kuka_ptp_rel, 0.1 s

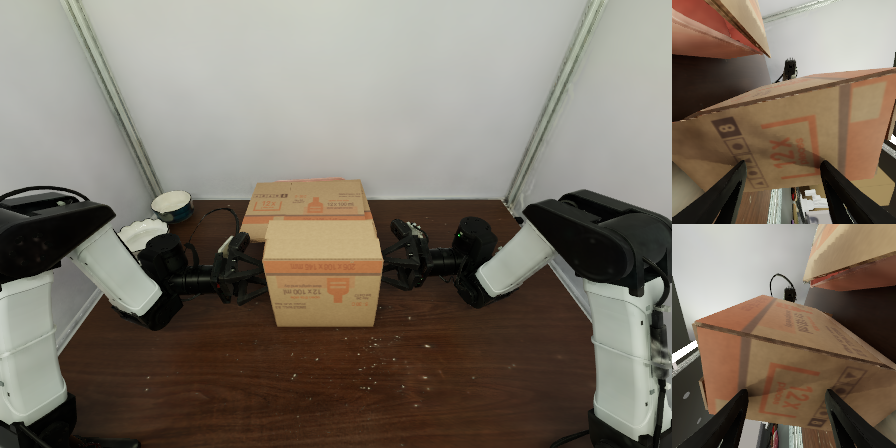R joints 23 123 48 77 -74 78, 313 -95 122, -11 99 0, 25 3 -97, 74. L joints -18 115 30 81 66 -74, 289 140 109, 10 -100 -2, -21 -4 98, 74. Camera -113 -14 582, 77 2 -64, 2 -100 0

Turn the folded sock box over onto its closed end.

R: PTP_REL {A1 0.43, A2 0.14, A3 0.34, A4 -0.30, A5 0.37, A6 -0.13}
R: GRIP(75.0)
L: PTP_REL {A1 -0.45, A2 0.09, A3 0.25, A4 -0.18, A5 -0.44, A6 -0.04}
L: GRIP(74.9)
